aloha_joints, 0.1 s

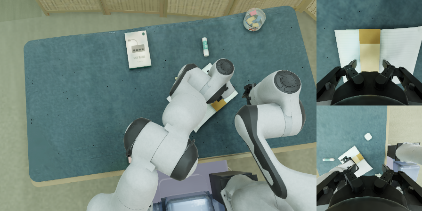R joints -1 -40 0 -154 1 113 46, 330 -250 302, -2 1 -100, -100 3 2, 85. L joints -33 38 -9 -105 9 142 56, 482 -178 33, -1 0 -100, -52 85 1, 85. Camera 172 109 1314, 20 -3 -98, -13 -99 0
[-0.576, 0.666, -0.160, -1.825, 0.156, 2.473, 0.980, 1.00, -0.019, -0.690, 0.008, -2.685, 0.016, 1.976, 0.805, 1.00]

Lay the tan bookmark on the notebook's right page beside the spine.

[-0.570, 0.623, -0.168, -1.830, 0.146, 2.433, 0.986, 1.00, -0.019, -0.690, 0.008, -2.685, 0.016, 1.976, 0.805, 1.00]
